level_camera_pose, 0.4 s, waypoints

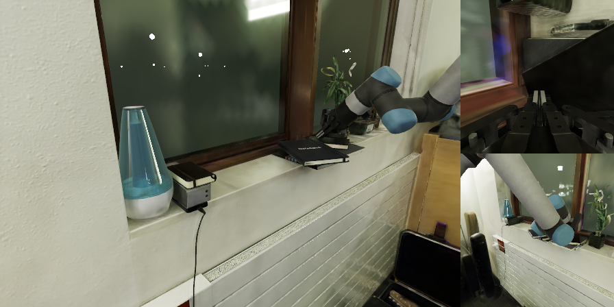R 334 235 971, -45 71 54, 45 70 -55, 1. Camera 288, -1 30 95, 100 2 0
R584559493455571554545570445001

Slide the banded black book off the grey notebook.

R583560494455571554545571445000
